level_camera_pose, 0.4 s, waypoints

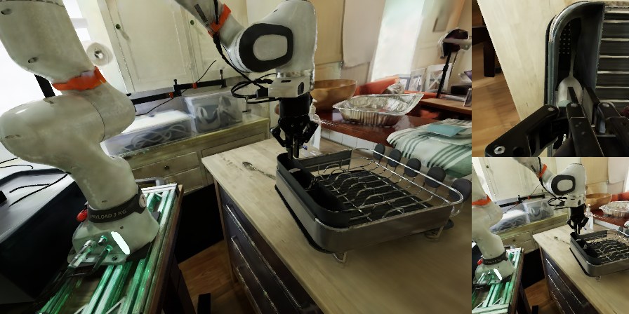R 135 255 516, -1 100 1, 98 0 20, 14. Camera 452, -5 43 90, 99 11 0
R534564379499600501598500520014

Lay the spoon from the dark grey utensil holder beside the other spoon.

R533571383500600499598500519014
